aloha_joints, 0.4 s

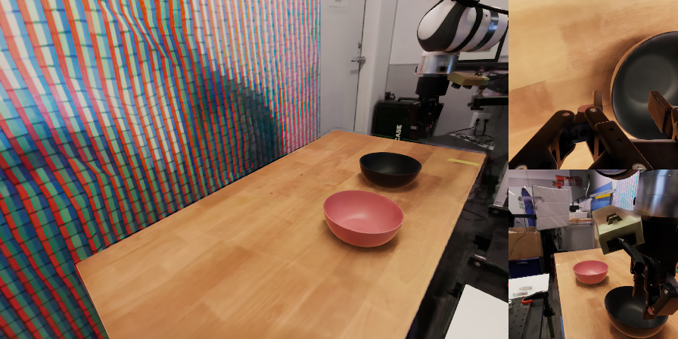R joints -4 3 -19 -139 14 138 -23, 441 -167 142, 0 15 -99, 19 97 15, 44. Camera 198 678 416, 71 -56 -43, -65 -75 -8
[-0.075, 0.056, -0.336, -2.426, 0.244, 2.410, -0.395, 0.53]

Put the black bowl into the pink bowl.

[-0.071, 0.096, -0.328, -2.420, 0.300, 2.460, -0.444, 0.53]
